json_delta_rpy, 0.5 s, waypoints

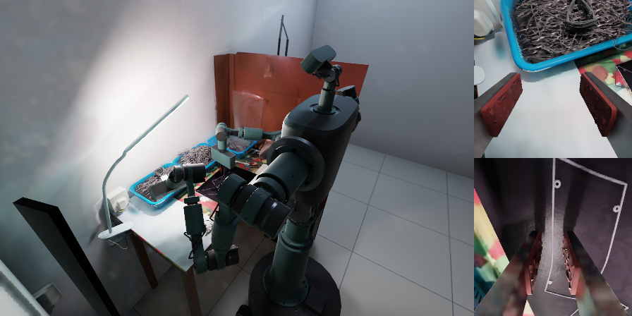R 489 -87 27, 1 0 -100, -99 14 -1, 16. L 499 283 147, 61 -19 -77, -29 -96 0, 46. Camera -176 701 826, 48 -67 -56, -81 -59 0

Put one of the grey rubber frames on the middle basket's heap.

{"right": {"position": {"x": 0.6, "y": 0.1, "z": -14.7}, "rotation": {"roll": -0.2, "pitch": -0.2, "yaw": -0.1}}, "left": {"position": {"x": 0.1, "y": -0.1, "z": 0.1}}}
